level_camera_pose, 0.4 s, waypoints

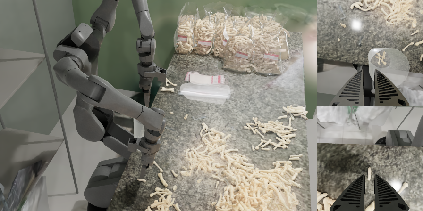R -73 1431 1241, -17 99 3, 20 0 98, 26. L -56 1260 1569, -1 100 1, -8 1 -100, 31. Camera 1481, 0 63 77, 100 0 0
R482858560483599503520500598026 L486815642499600501492501400031

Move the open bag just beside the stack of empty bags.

R482858560483599503520500598028 L486828642500600501492501400032
